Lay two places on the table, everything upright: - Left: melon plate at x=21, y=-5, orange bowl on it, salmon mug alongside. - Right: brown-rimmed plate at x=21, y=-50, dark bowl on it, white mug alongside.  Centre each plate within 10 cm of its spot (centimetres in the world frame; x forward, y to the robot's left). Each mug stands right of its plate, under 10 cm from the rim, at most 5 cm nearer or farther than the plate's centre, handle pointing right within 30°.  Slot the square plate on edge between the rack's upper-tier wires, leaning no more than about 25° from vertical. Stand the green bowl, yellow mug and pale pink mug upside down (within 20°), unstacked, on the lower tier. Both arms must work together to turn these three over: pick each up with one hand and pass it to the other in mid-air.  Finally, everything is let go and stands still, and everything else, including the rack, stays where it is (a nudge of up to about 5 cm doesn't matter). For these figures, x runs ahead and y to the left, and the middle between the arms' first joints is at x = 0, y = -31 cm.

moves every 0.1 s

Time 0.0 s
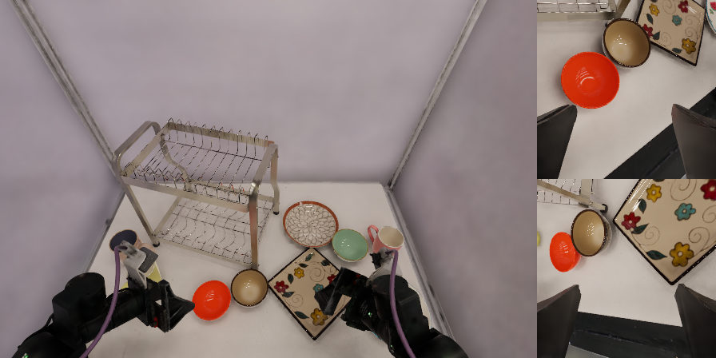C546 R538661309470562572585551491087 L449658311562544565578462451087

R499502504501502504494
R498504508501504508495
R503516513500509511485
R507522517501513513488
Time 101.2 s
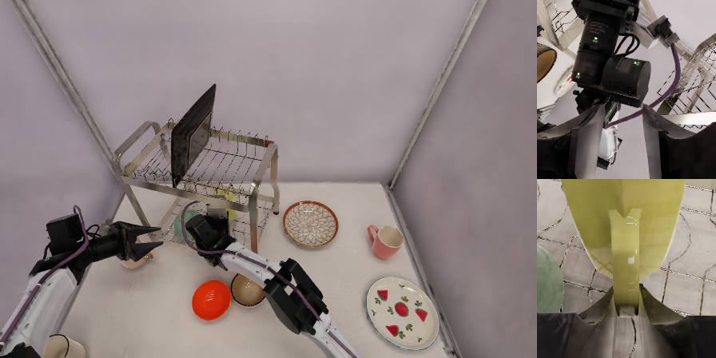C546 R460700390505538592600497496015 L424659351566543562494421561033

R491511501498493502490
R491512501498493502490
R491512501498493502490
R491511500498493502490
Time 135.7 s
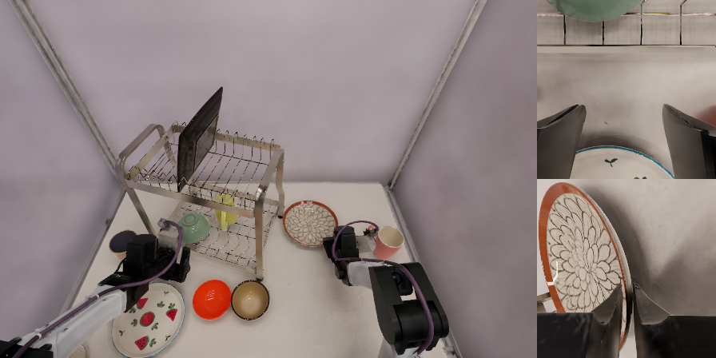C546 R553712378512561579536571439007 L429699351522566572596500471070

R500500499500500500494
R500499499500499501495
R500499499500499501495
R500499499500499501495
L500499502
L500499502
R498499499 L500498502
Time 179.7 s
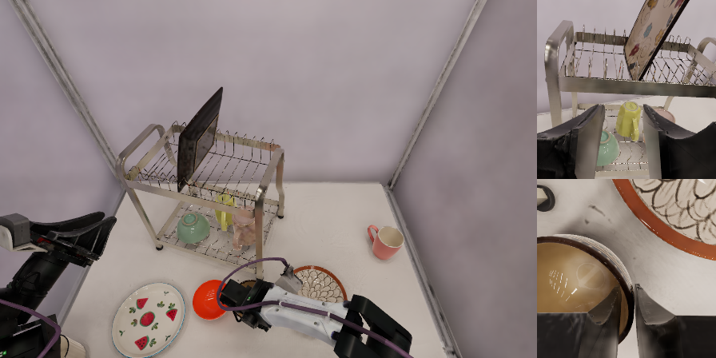C546 R496710317519589541570517431009 L416609332536472589590484459033

hold
R512489492496501495492 L497527503489496501500
R523479485493501490492 L494555506478491503500
R528465481493501491492 L496572503472487510500
R528455480495502495492 L500579497470486516500
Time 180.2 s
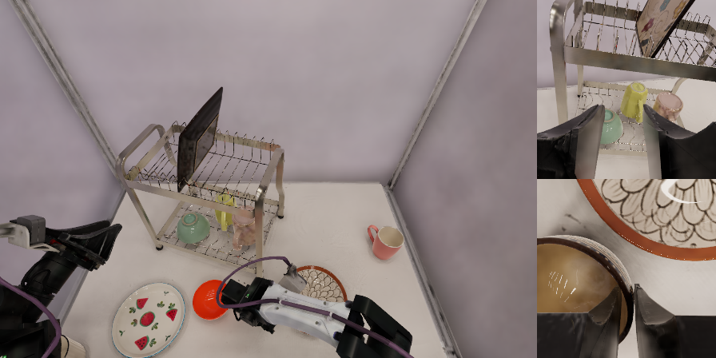C546 R504706313530589535571504430009 L416620333530487594592480467033

R519442484502500506492 L512577489472491525500
R510433487507498517492 L518572483474494531500
R513439501511495523492 L524565482478498533500
R522452512512493524492 L523557482481499534500
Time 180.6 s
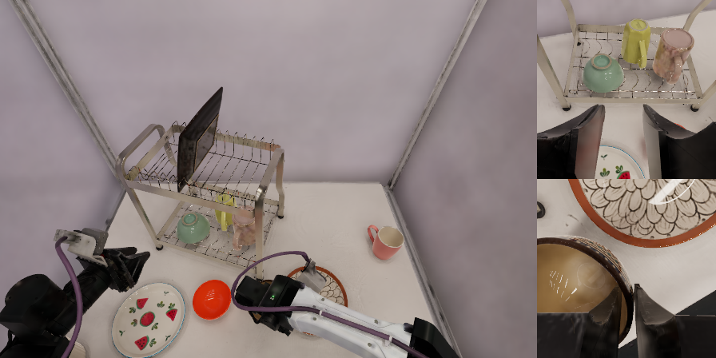C546 R512688309521589540571514431009 L428640328534516593594495467033

R544482523508493515492 L526557484482501532500
R557503532505493508492 L531558485482504531500
R555511540506495506492 L537562486481506529500
R549510545509496506492 L540564485480507528500
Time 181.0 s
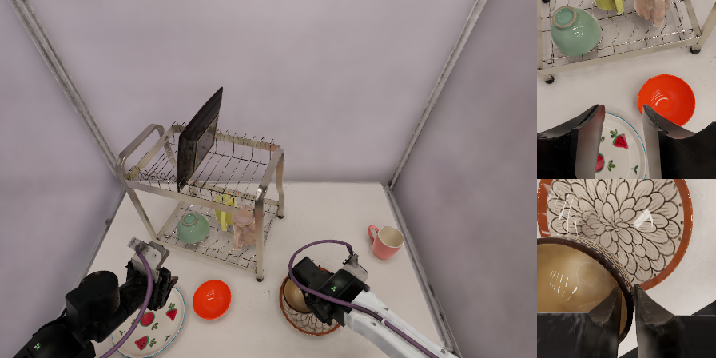C546 R537689315523589539568514428009 L443658323537544582588513454033

R528516536509495506492 L541567483479507527500
R512523527508494506492 L541568481478506526500
R495527518507492506492 L540565482478505525500
R487525515507493508492 L540560482479504524500
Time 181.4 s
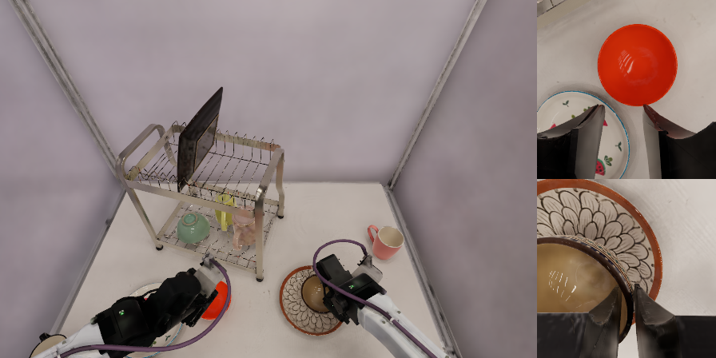C546 R548698316526590536569508428009 L457683317526574562576524439033

R483517519509495509492 L537547487484503519500
R482512523511497510492 L535540489487502516500
R482510525511498510492 L526528493491501511500
R482512524510498510492 L521517496495500508500
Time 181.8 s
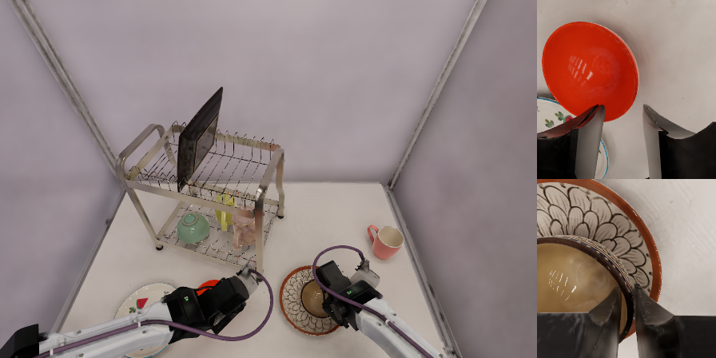C546 R548704316525590536571509430009 L467697315513587548569527433033

R485514517507498509492 L513506497498500504500
R488516511505499507492 L507499497
R488512510504499507492 L503496497
R489511508503499507492 L502496498
